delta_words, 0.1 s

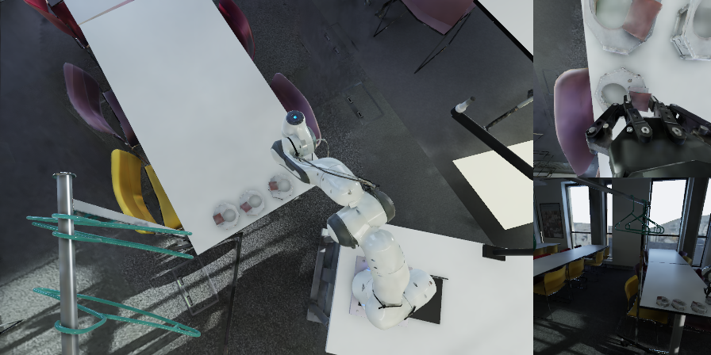R 103 1387 515, -1 100 0, -83 -1 -55, 38. Camera 1442, 0 97 26, 100 0 0

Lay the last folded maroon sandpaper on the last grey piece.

R right 0 tipaway 0 close 32
